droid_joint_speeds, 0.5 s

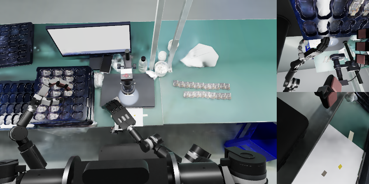R joints 116 -105 -144 -32 45 -24 -14, 349 101 38, -4 96 -27, 82 -13 -56, 117, tips -36 85 167, 68 209 226, 67 236 200, 66 255 168. L joints 80 85 62 106 118 59 -6, 459 359 331, 25 -88 40, -61 18 77, 86, tips -26 -96 161, 0 -184 190, -5 -210 167, -5 -228 136. Camera 60 -48 1466, 34 -2 -94, -4 -100 1

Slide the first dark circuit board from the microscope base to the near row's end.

[-0.02, -0.01, 0.06, 0.02, 0.01, -0.03, -0.06, 0.00, 0.000, 0.000, 0.000, 0.000, 0.000, 0.000, 0.000, 0.000, 0.000, 0.000, 0.000, 0.000, 0.00, 0.00, 0.00, 0.00, 0.00, 0.00, 0.00, 0.30, 0.000, 0.000, 0.000, 0.000, 0.000, 0.000, 0.000, 0.000, 0.000, 0.000, 0.000, 0.000]
